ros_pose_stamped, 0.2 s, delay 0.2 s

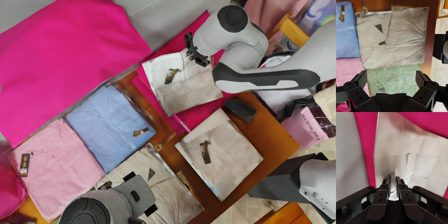R 636 -158 197, 34 0 -94, -94 0 -34, 10. L 336 304 308, 0 2 -100, -100 1 0, 85. Camera 311 184 968, 24 -18 -95, -59 -81 0
right_pose: {position: {x: 0.6358, y: -0.1584, z: 0.1975}, orientation: {x: -0.696, y: 0.697, z: -0.120, w: 0.123}}
right_gripper: {position: 0.0096}
left_pose: {position: {x: 0.3363, y: 0.3036, z: 0.3081}, orientation: {x: -0.703, y: 0.711, z: 0.007, w: 0.006}}
left_gripper: {position: 0.0849}

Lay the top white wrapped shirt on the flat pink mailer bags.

right_pose: {position: {x: 0.6799, y: -0.1981, z: 0.1540}, orientation: {x: -0.691, y: 0.690, z: -0.152, w: 0.157}}
right_gripper: {position: 0.0000}
